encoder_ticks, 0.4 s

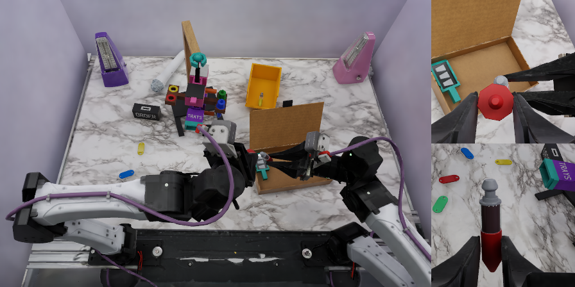R joints 22 37 29 6 -53 -15, 176 -89 252, 24 97 -3, 95 -23 21, 14. L joints -87 68 68 -21 -56 -47, 151 -22 321, 86 -46 -21, -33 -83 46, 23. Camera -175 60 936, 50 -1 -87, 0 -100 1
2298,2474,2374,2115,1440,1873,14,1062,2822,2817,1808,1406,1519,23

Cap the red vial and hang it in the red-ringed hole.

2297,2477,2389,2132,1439,1867,0,1065,2840,2783,1866,1414,1525,10
